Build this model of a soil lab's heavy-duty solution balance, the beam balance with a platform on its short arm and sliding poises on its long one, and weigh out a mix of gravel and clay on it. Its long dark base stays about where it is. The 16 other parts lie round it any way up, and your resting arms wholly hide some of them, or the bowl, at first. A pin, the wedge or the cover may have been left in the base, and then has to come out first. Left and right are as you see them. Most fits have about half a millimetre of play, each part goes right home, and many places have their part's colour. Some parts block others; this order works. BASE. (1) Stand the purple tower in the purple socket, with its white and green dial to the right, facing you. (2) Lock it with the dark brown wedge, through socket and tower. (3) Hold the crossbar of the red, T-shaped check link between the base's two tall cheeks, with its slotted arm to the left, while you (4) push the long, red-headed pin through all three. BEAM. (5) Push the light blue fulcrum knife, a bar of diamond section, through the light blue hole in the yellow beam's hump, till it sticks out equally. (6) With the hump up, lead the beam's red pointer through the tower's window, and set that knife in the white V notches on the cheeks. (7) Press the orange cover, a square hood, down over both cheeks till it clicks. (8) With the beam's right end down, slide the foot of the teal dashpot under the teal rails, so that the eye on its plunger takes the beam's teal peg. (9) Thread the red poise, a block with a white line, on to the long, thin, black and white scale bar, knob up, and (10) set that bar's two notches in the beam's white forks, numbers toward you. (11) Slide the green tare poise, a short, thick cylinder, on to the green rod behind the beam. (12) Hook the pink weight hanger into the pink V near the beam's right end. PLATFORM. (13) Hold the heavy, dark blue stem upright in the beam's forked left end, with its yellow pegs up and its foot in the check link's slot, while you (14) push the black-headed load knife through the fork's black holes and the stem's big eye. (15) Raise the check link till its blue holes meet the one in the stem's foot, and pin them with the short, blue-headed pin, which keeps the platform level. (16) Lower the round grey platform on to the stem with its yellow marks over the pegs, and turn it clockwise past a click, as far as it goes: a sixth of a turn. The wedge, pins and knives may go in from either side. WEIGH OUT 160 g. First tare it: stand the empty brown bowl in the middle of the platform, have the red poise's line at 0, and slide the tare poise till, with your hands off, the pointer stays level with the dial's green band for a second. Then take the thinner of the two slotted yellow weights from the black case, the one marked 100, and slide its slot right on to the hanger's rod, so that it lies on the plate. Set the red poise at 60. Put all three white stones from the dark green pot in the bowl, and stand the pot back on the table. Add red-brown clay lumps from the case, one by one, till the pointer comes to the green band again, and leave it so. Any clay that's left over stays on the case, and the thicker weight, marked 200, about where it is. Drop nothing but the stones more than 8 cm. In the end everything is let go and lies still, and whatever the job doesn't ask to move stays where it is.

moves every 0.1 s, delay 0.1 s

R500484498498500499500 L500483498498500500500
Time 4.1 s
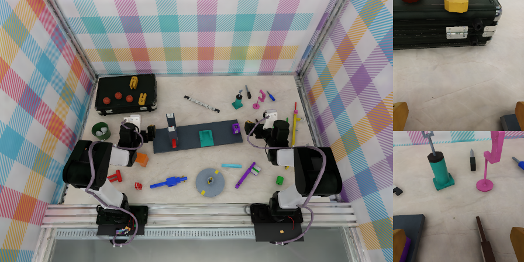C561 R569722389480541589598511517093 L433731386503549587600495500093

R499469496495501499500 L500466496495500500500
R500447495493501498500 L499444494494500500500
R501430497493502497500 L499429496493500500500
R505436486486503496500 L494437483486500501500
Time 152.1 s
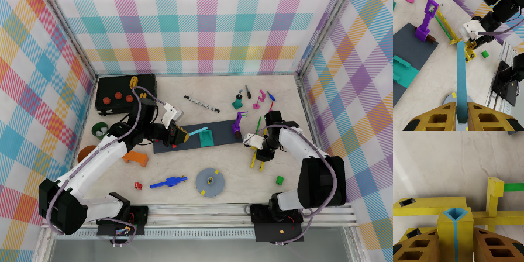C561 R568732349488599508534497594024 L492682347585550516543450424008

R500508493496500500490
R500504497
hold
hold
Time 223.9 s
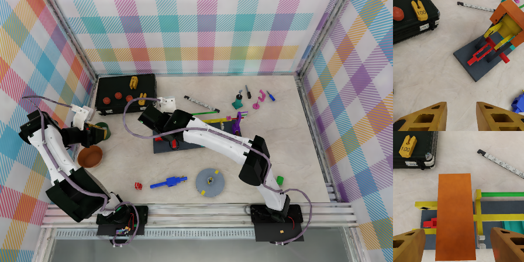C561 R473690369491571570599499514057 L414683353554564555582473450024

hold
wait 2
R510498508502501501495
R519497517503503502495
R528491527505504504500
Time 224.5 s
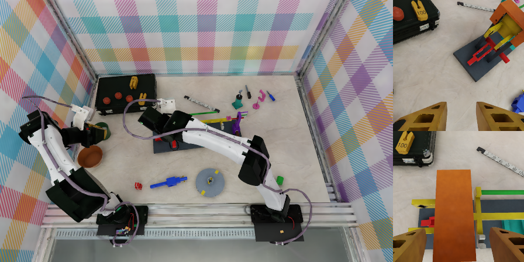C561 R474693369492572569599497514054 L414683353554564555582473450024

R534474536509506508500
R536468535509506507500
R546467542511509504500
R558466551513512503500
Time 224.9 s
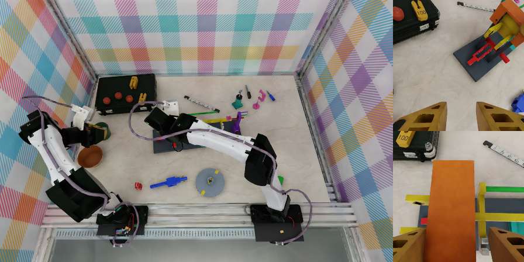C561 R474697370485572567598503519053 L414683353554564555582473450024

R558466549513513501500
R557466547513515498500
R558465546514518495500
R559467543513519494500
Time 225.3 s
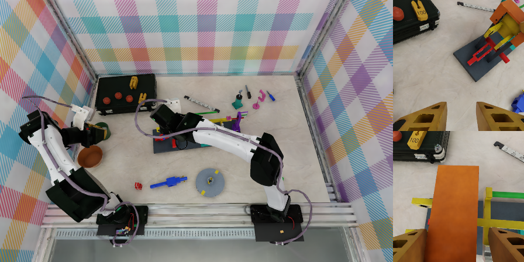C561 R474697372476572565597510524053 L414683353554564555582473450024

R559467542513519494500
R560468542513519494500
R560468542513519494500
R560468541513519494500
R560468541513519494500
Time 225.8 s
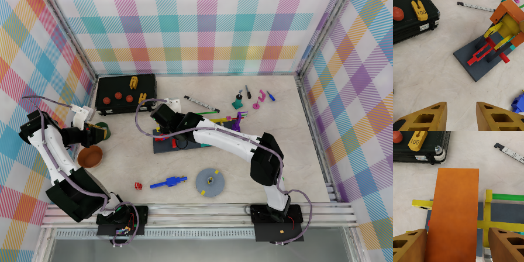C561 R474696372476571566596511524053 L414683353554564555582473450024

R560468541513519494500
R560468541512519493500
R560468541512520493500
R560468541512520494500
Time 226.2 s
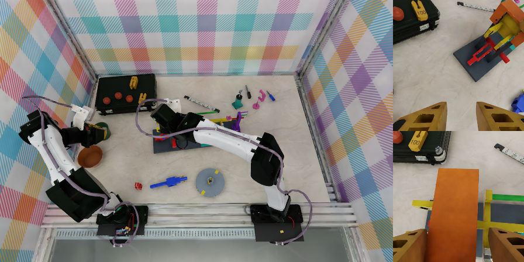C561 R474696372476571566596511524053 L414683353554564555582473450024

R500500500500500500500
hold
R504499503
R505499504
R505499504500502499517
R505499504500502499517
R504494503501501500509
R503488502
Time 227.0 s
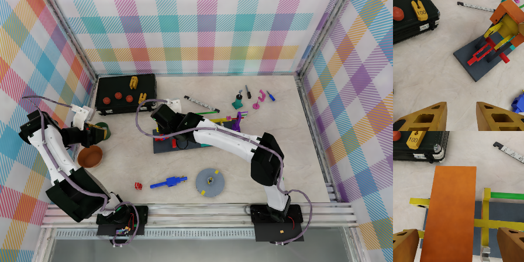C561 R474697372477572565597509524069 L414683353554564555582473450024

R502482501
R502476499
R501469499502501502500
R500466499502501503500
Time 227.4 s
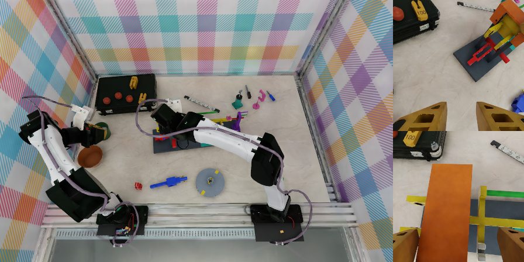C561 R475696371478573565597508524069 L414683353554564555582473450024

R501467499502501502500
R502471497
R501479497
R500487497
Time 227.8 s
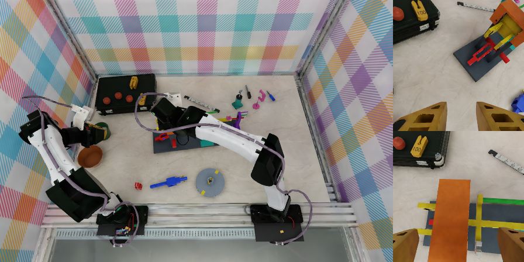C561 R476687372478572566597509524069 L414683353554564555582473450024

R499492498
R497493498
R496492499501501503500
R496491499502501503500
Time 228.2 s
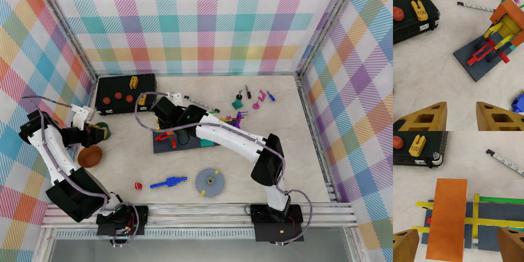C561 R477687371479573565597507523069 L414683353554564555582473450024

R496492500502501503500
R497494500
R498495501
R499497502
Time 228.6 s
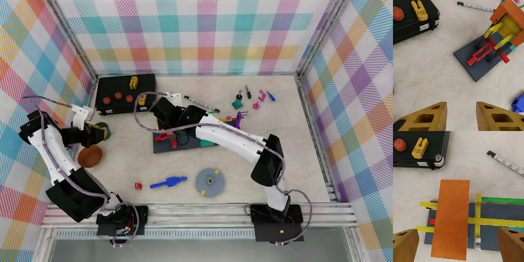C561 R476686371478572566597509523069 L414683353554564555582473450024

R499498501
hold
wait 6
R498499499
R496500497500498501500
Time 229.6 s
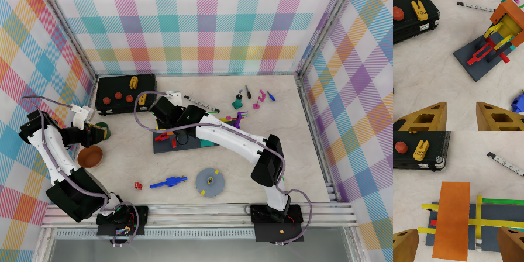C561 R476685371478571567597509523069 L414683353554564555582473450024

R495501496
R496501497
R497502497
R499502498
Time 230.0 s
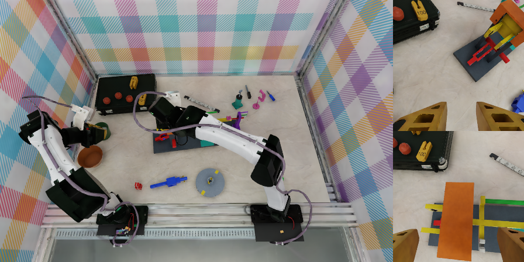C561 R474685370476570567597510523069 L414683353554564555582473450024

R499502498
R499503498
R499503498
R499503498
R499503498
R500503498
R500503499
R500503499
R500503499
R500503499
R500502499
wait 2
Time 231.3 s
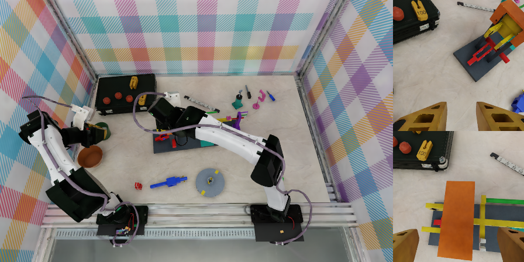C561 R474685370476570567597510524069 L414683353554564555582473450024

hold
R505496513499499502482
R511492526499499505482
R511489530500499506491
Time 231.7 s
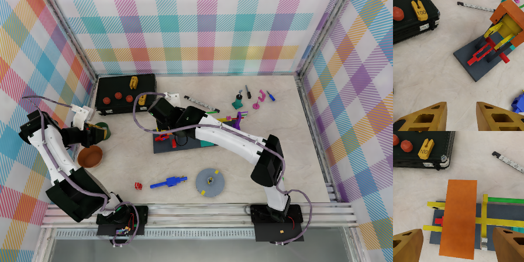C561 R474685370475571566596511525057 L414683353554564555582473450024

R516485538501500508500
R515481539501499509500
R513478539501497510500
R509478529502497508500
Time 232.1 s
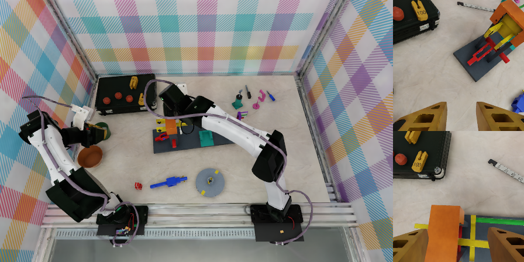C561 R479685382472571564596517523052 L414683353554564555582473450024

R507474530503497509500
R505470534504497511500
R507468541504496512500
R505476534503498510500
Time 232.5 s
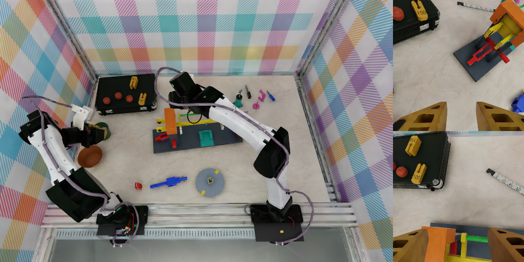C561 R483680390466569564594524524052 L414683353554564555582473450024

R507482535502498509500
R506484535502496509500
R506480540502496510500
R505481532503497508500
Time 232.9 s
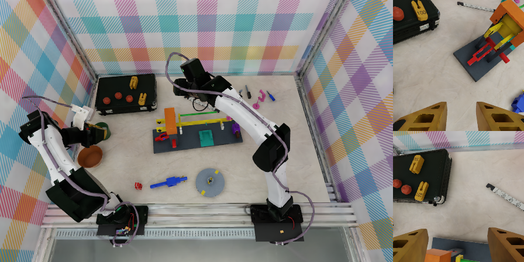C561 R487676401461566564592532524052 L414683353554564555582473450024

R512483532503497508500
R515487531502496507500
R517486537503495508500
R525492537505496507500
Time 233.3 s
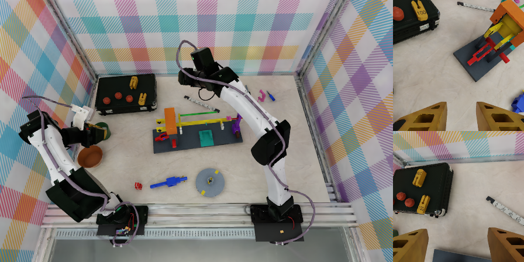C561 R492673413455562565589539525052 L414683353554564555582473450024

R532500531505496506500
R533504526507495505500
R533500520509494504500
R534484516513494506500
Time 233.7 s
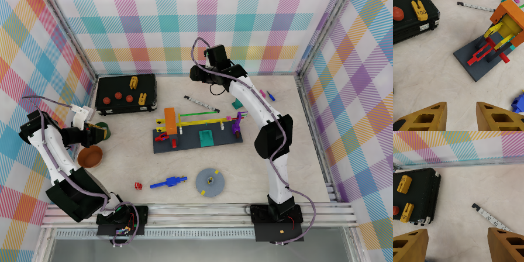C561 R503684421455564562589540523052 L414683353554564555582473450024

R535471515517494507500
R523462511517495507500
R523466512517495506500
R525474513516495505500
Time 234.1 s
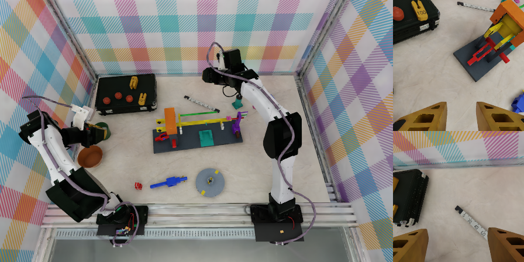C561 R514688426452560564587541526052 L414683353554564555582473450024

R533484513514494504500
R527480512513496503500
R529479513514496503500
R528479512515495503500
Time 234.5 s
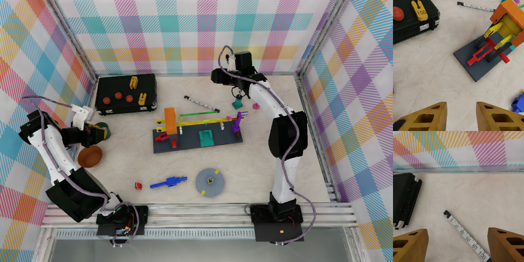C561 R525692430451556567586541530052 L414683353554564555582473450024

R532484512514494503500
R524479510513495503500
R527481510514496501500
R527488508514495500500
